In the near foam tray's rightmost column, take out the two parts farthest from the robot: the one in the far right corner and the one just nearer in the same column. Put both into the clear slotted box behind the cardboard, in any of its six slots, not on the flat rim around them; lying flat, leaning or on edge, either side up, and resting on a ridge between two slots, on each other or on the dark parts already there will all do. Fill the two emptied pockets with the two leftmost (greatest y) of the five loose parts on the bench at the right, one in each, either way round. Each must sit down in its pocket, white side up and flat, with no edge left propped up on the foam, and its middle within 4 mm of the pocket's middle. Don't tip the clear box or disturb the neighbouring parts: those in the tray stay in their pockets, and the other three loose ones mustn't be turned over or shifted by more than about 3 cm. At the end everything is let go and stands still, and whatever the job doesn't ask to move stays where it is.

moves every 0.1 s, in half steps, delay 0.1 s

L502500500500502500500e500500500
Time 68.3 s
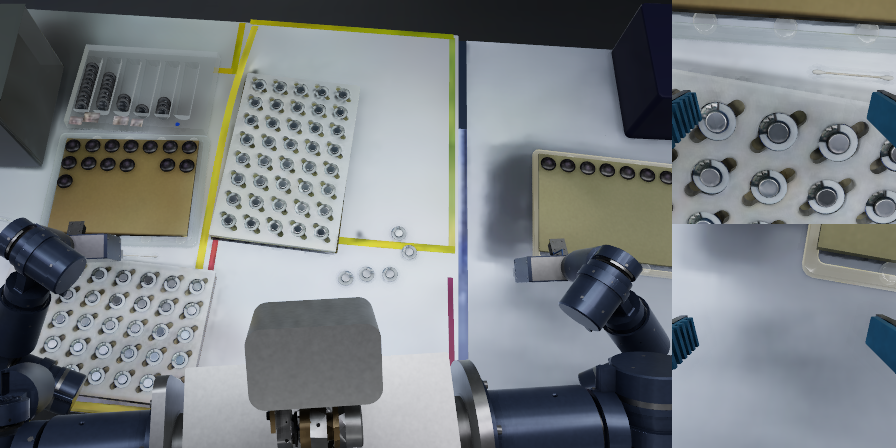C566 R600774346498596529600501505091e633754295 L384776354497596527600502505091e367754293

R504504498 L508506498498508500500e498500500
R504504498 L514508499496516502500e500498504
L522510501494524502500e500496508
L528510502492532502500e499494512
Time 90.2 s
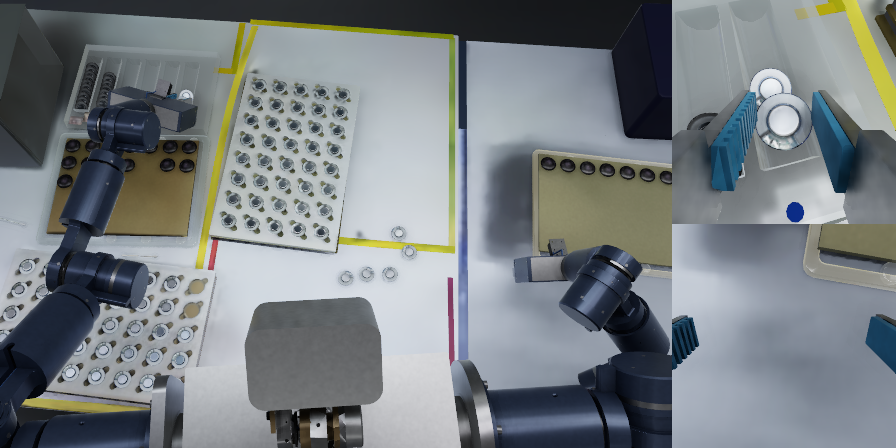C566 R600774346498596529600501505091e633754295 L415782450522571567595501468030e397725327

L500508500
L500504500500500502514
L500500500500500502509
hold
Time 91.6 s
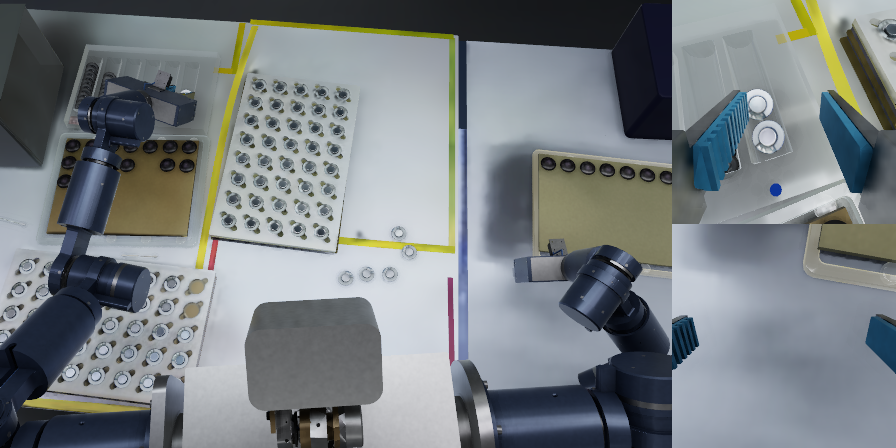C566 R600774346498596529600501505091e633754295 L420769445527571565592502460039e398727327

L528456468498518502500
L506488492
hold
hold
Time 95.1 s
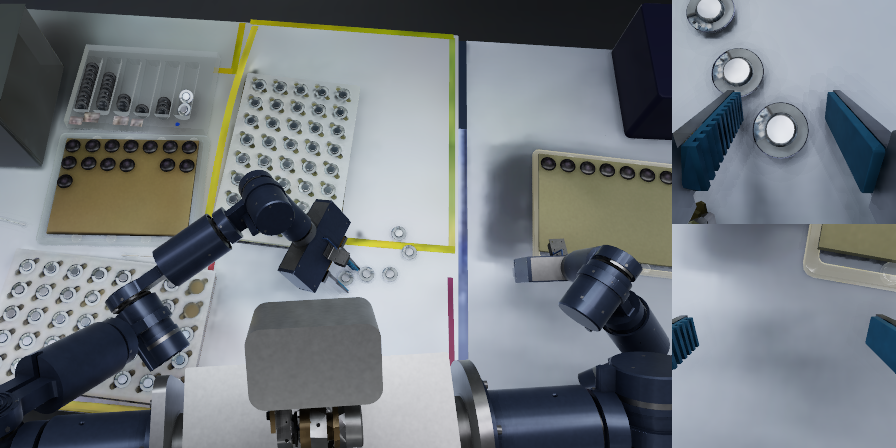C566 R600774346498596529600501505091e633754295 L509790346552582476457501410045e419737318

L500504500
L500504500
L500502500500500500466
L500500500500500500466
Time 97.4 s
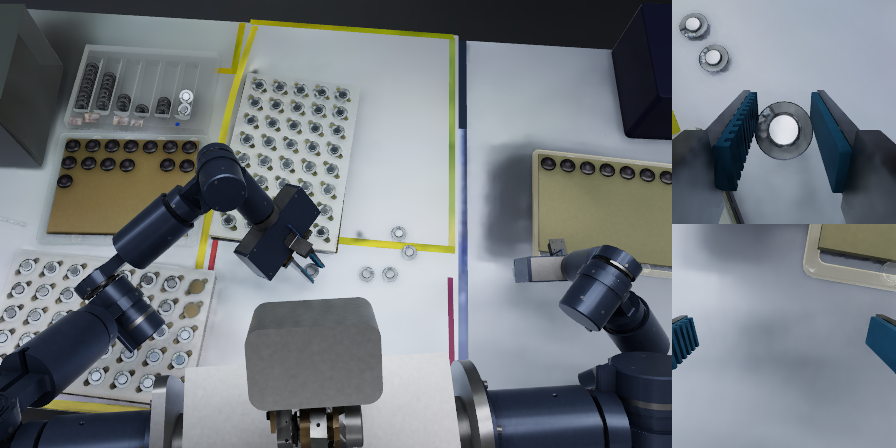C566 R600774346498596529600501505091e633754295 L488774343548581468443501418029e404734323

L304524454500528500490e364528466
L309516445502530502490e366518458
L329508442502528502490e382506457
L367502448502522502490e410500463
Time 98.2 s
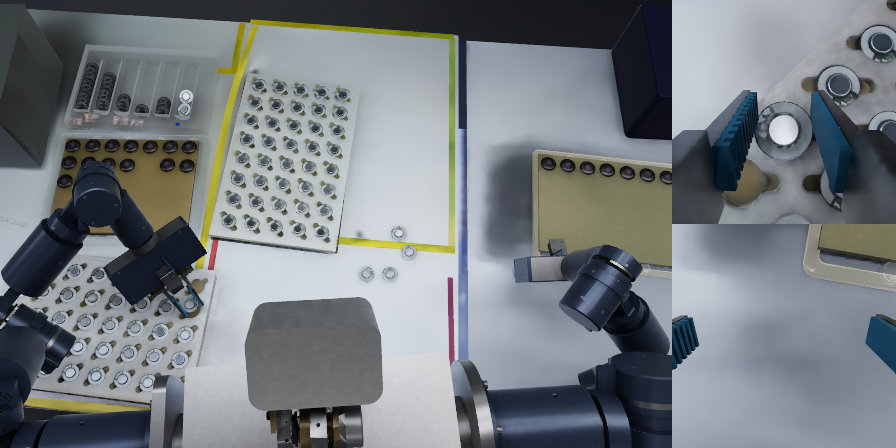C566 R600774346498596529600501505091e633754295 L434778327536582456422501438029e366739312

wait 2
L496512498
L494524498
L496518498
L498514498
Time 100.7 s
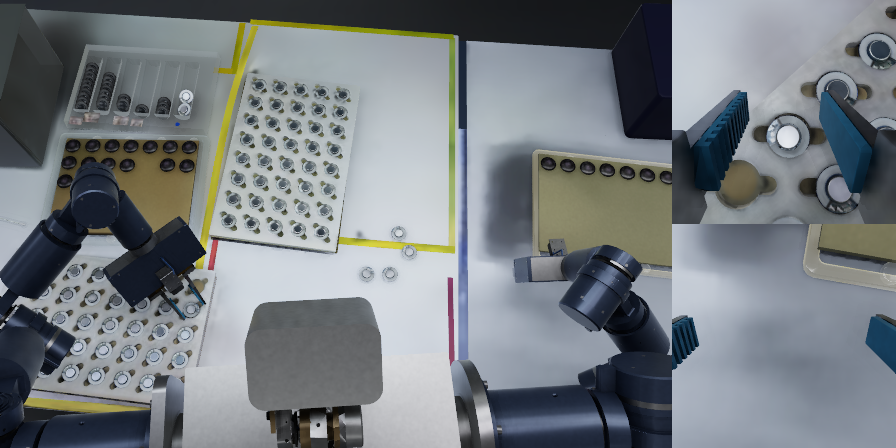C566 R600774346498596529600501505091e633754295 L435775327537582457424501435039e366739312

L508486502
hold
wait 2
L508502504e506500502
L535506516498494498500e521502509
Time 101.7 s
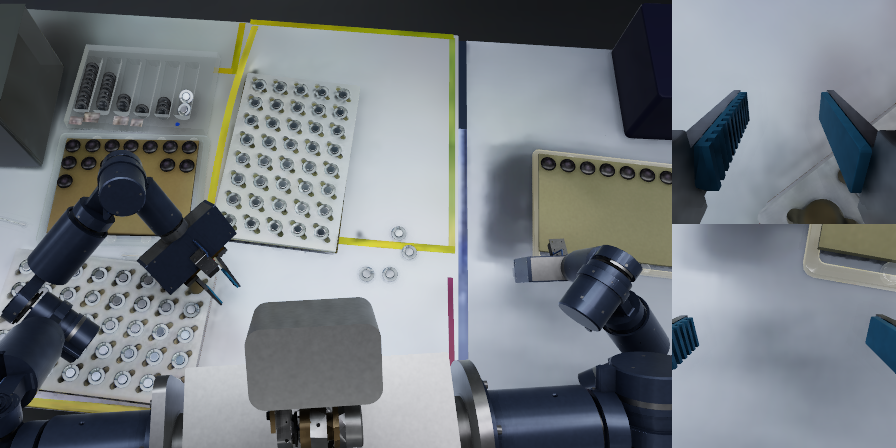C566 R600774346498596529600501505091e633754295 L454774335546579460433500425039e379738318

L653524549494478498500e607486526
L658526543498478500500e611480521
L652526537500482502500e611474517
L643522528504484504500e610466510
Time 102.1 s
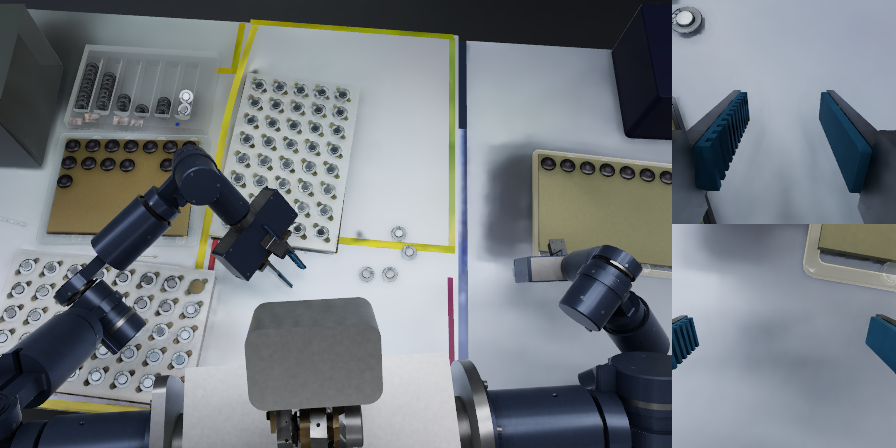C566 R600774346498596529600501505091e633754295 L486780345552577465446498416039e400735323

L629518522506486506500e602464504
L609516514508490506500e590462499
L588510509508492504500e572466496
L564506506508494502500e552474495
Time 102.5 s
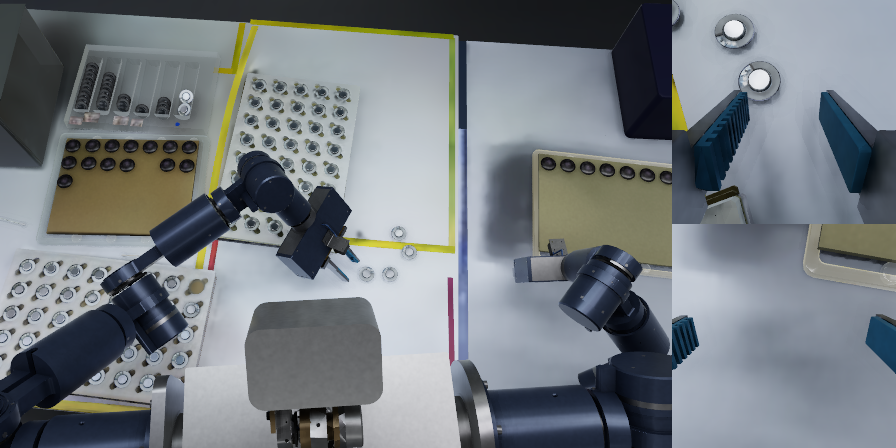C566 R600774346498596529600501505091e633754295 L511784349552581473455499411039e420728324

L538504504e532484496
L514500503e516490499
hold
hold
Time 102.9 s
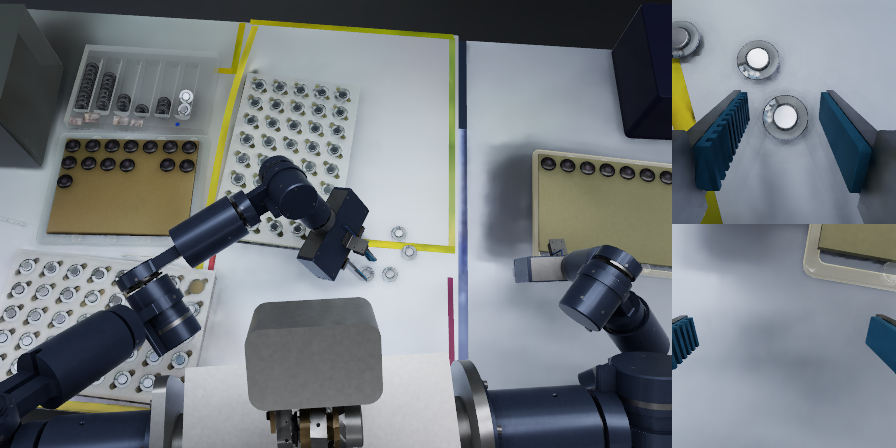C566 R600774346498596529600501505091e633754295 L518785350552582476457501410039e426725323

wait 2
L504510496500500500507
L506520492500500500507
L506520494
L506518496
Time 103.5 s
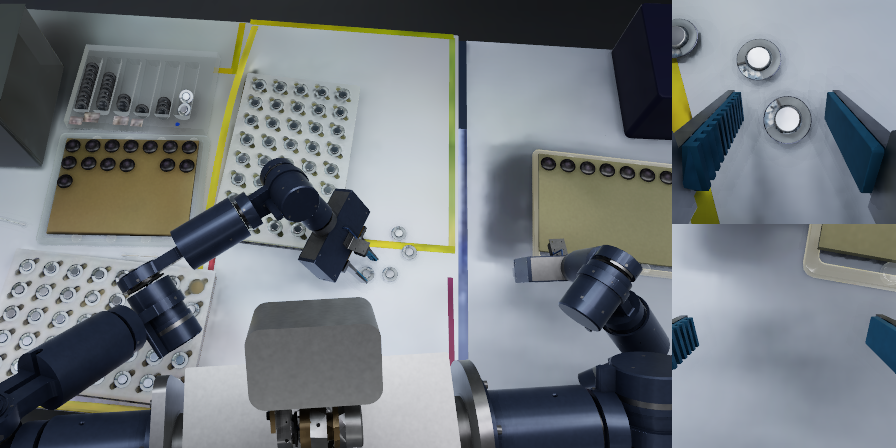C566 R600774346498596529600501505091e633754295 L519787349552582477457501410045e427726323

L504514496
L502512498
L500508500
L500506500
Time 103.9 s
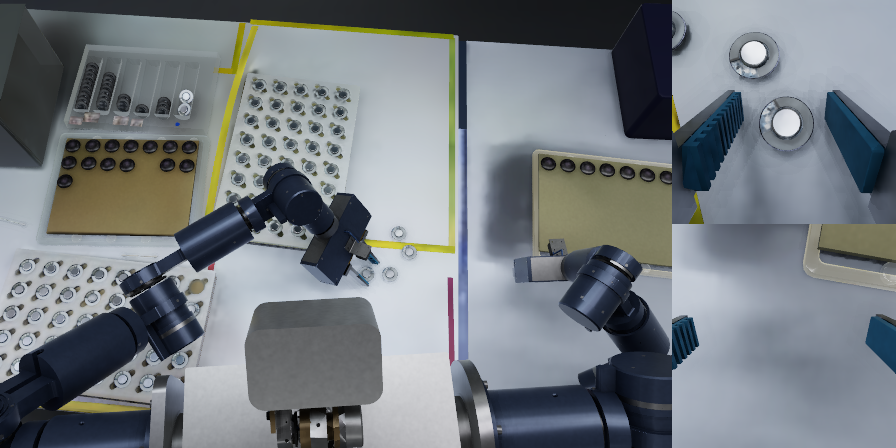C566 R600774346498596529600501505091e633754295 L520790349552582476457501410045e427726322

L500506500
L500506500
L500506500
L500504500
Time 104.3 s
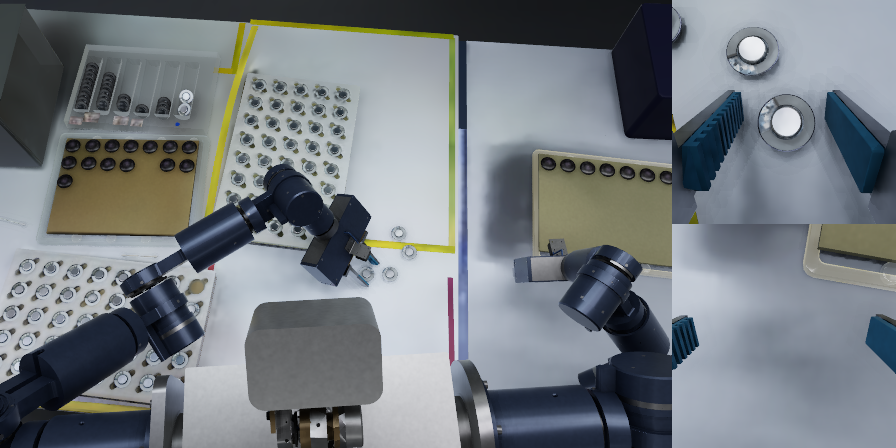C566 R600774346498596529600501505091e633754295 L519791349552582476457501410045e428727322

L500502500500500500466
L500500500500500500466
L500500500500500500482
L500500500500500500482
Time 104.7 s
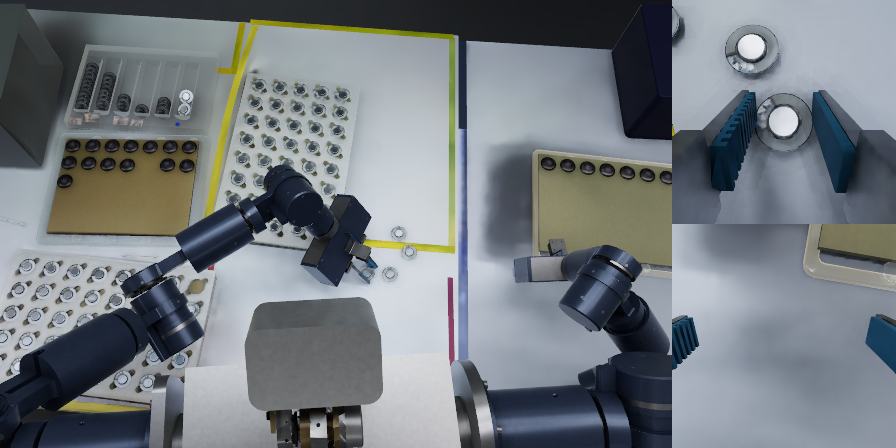C566 R600774346498596529600501505091e633754295 L520791349552582476457501410030e428726322

L500502500500500500482
L500476500
L500452500
L500446500
L500444500
L478432499500508500490
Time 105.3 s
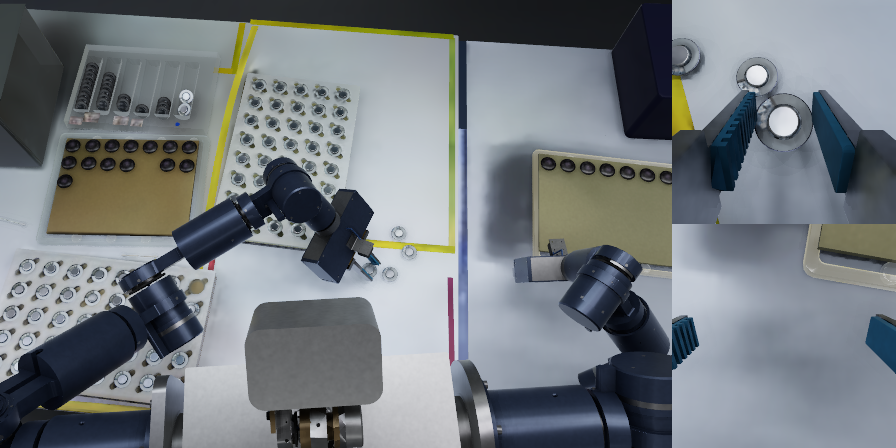C566 R600774346498596529600501505091e633754295 L520782348552582476457501410030e427725323

L456422495500516500490
L470454498500510502490
L492488502
hold
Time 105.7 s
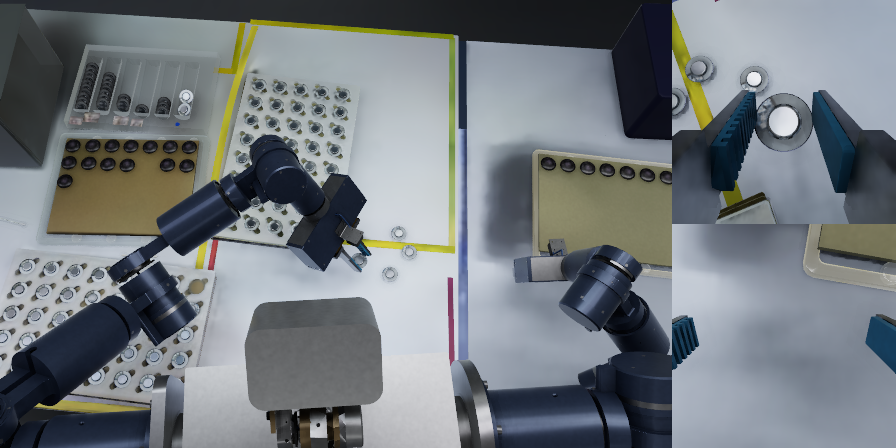C566 R600774346498596529600501505091e633754295 L514770348550582473451501413030e424720326

hold
hold
L484504501500502498490e488508501
L440514502498508498490e458524504
L380528503496516500490e422538503
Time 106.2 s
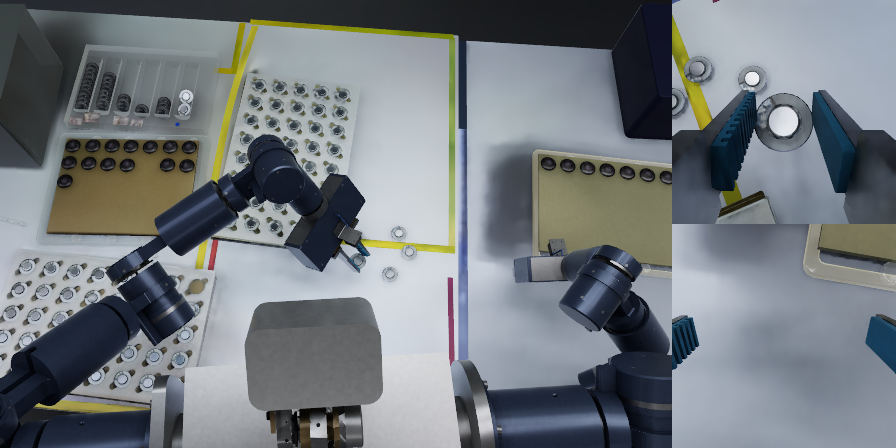C566 R600774346498596529600501505091e633754295 L512771348550582472449501414030e421722326

L330532500496522500490e390548500
L296530490496524500490e366550490
L279526477498526500490e357544478
L280518467502528500490e360534468
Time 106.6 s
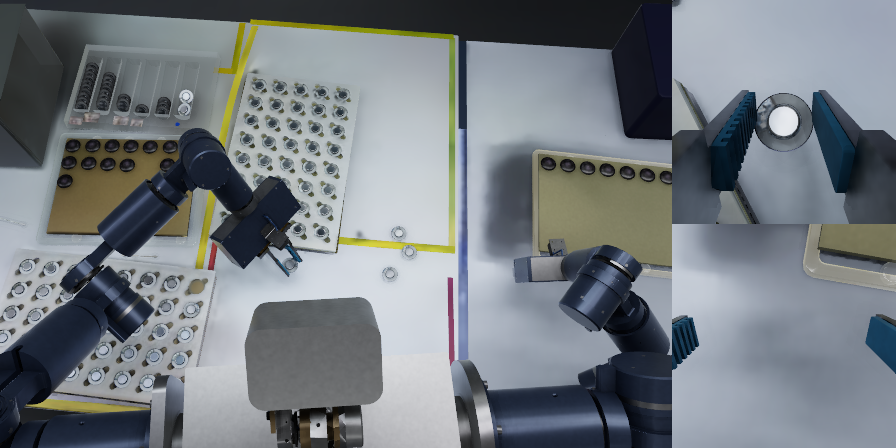C566 R600774346498596529600501505091e633754295 L475776347545581462435501424030e399730325

L300508462504528502490e376522465
L342502463502522504490e406510468
L405500474502512502490e443504479
L465500490e477502491
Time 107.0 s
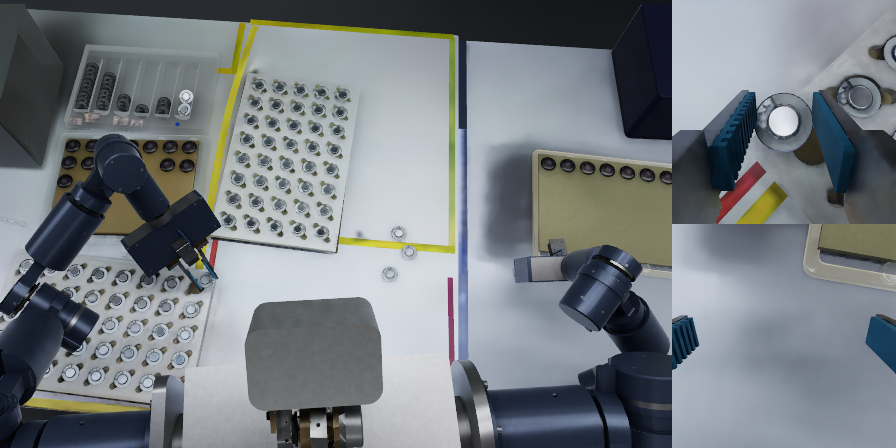C566 R600774346498596529600501505091e633754295 L438778340536583457422501437030e376735319

L492500498
hold
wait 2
L496512502
L492522502
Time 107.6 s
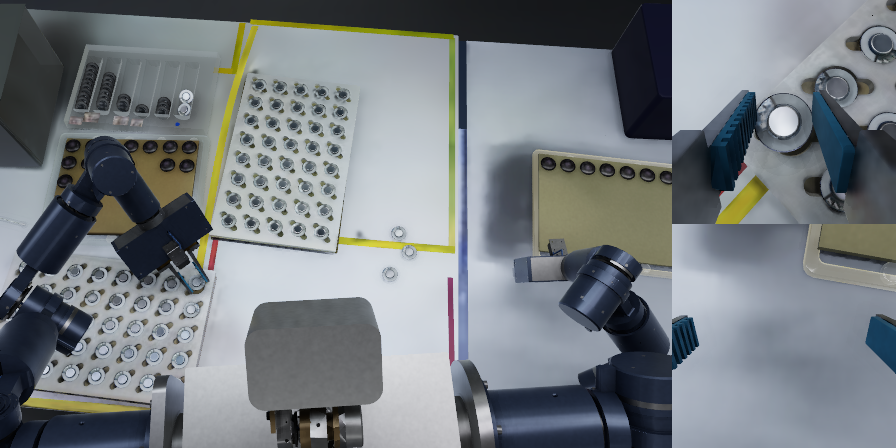C566 R600774346498596529600501505091e633754295 L435778339536583457421502438030e373735318

L494518502
L496514500
L496516500
L498514500
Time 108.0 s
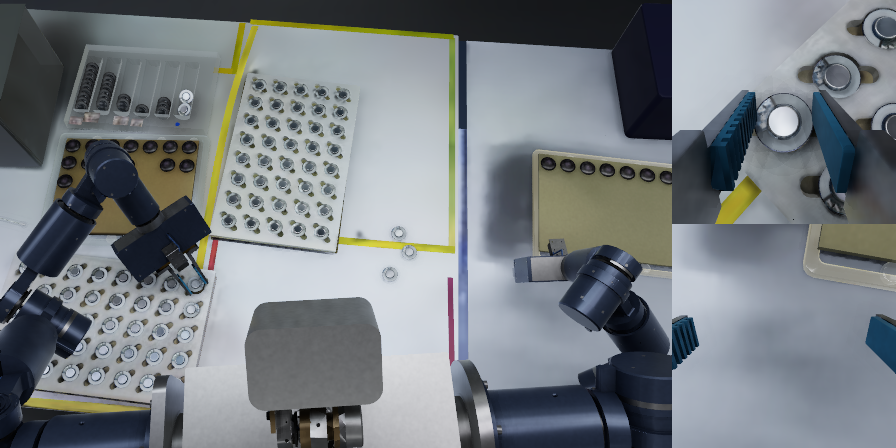C566 R600774346498596529600501505091e633754295 L434782339536583457421502438030e373737317

L500510500
L500506500
L500504500
L500504502
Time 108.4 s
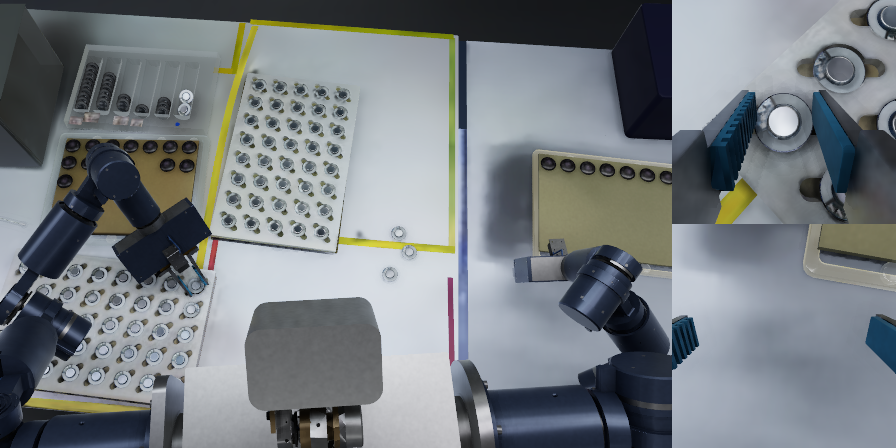C566 R600774346498596529600501505091e633754295 L434784339536583457421502438030e373737316

L500504502
L500502500500500500514
L498502500500500500508
hold
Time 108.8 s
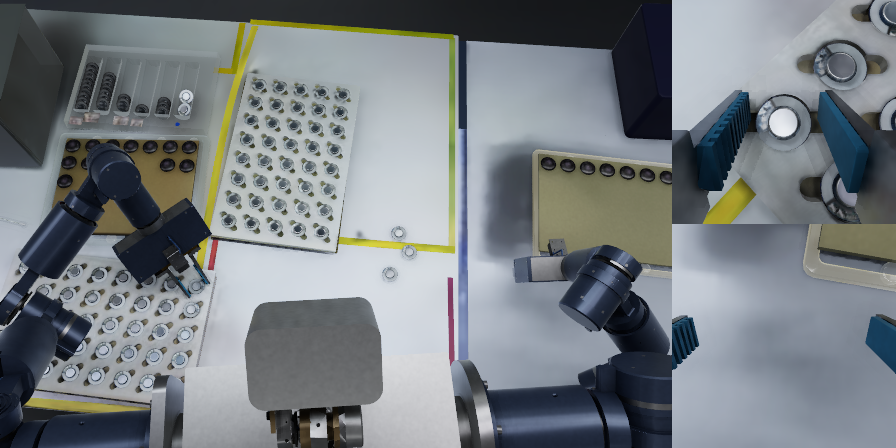C566 R600774346498596529600501505091e633754295 L434784339536583457421501438039e373737316

hold
hold
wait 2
L500480500
L500458500
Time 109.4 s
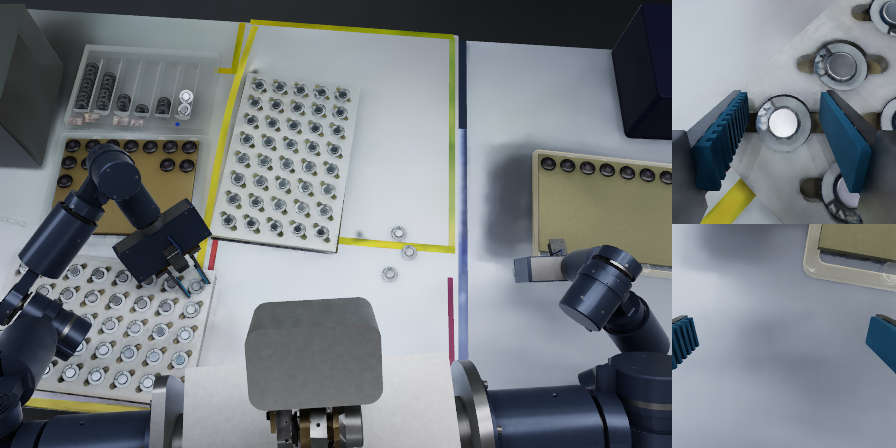C566 R600774346498596529600501505091e633754295 L434784339536582456421501438039e373737317

L500426500
L500402500
L500440502
L500484502
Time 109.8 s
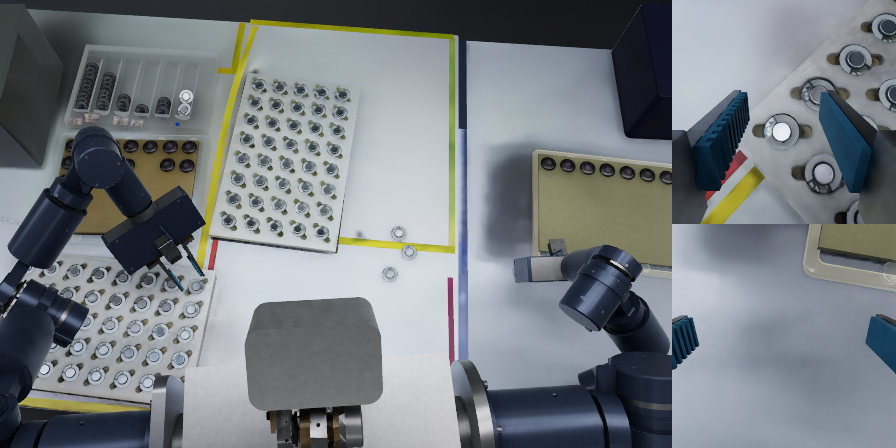C566 R600774346498596529600501505091e633754295 L433769339536583456422501438039e372732320

hold
hold
hold
hold
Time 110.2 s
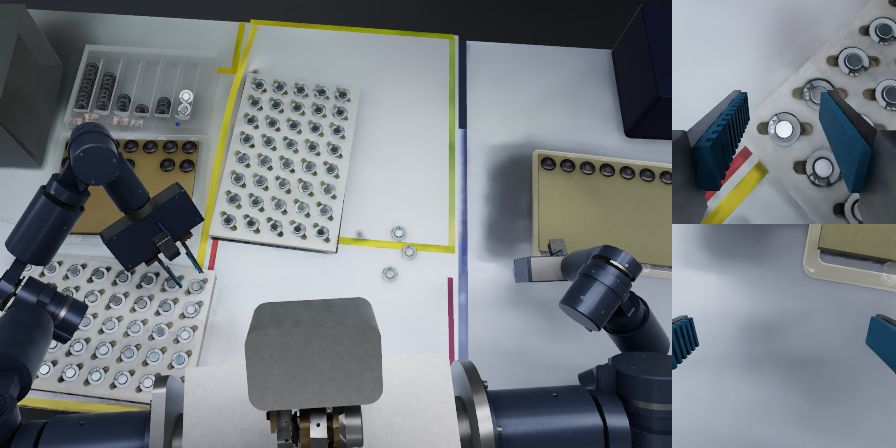C566 R600774346498596529600501505091e633754295 L433768339536583457422502438039e372731320

hold
hold
hold
hold
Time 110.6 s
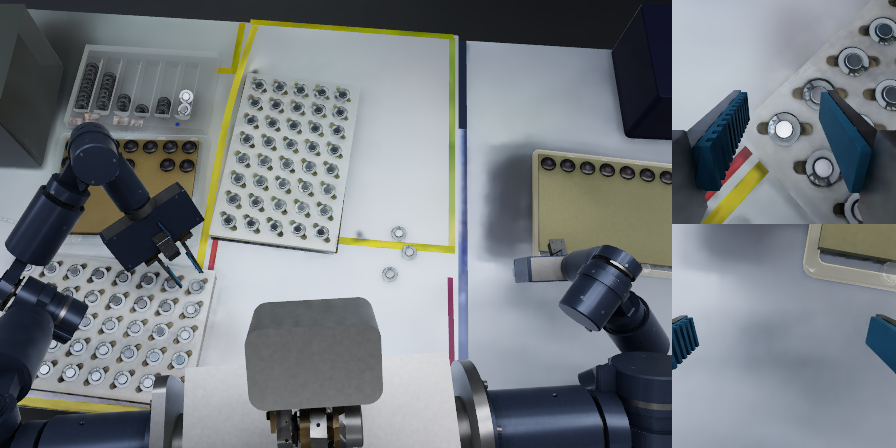C566 R600774346498596529600501505091e633754295 L433768339536583457422502438039e372731320

hold
hold
hold
hold
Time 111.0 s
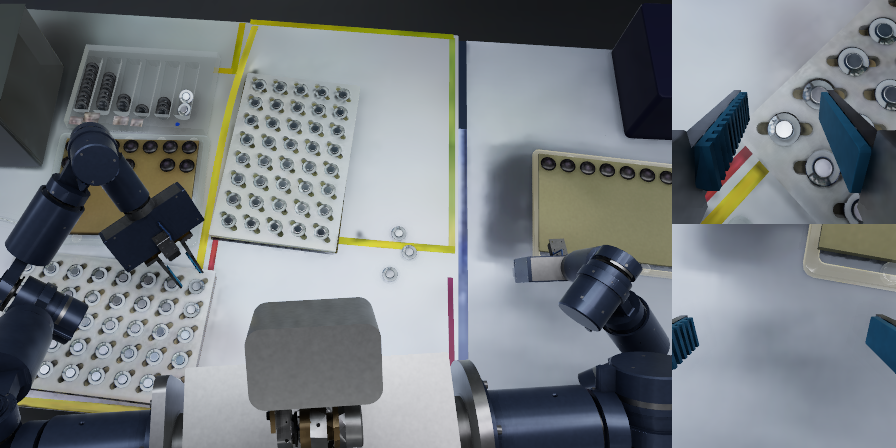C566 R600774346498596529600501505091e633754295 L433768339536583457422502438039e372731320

done
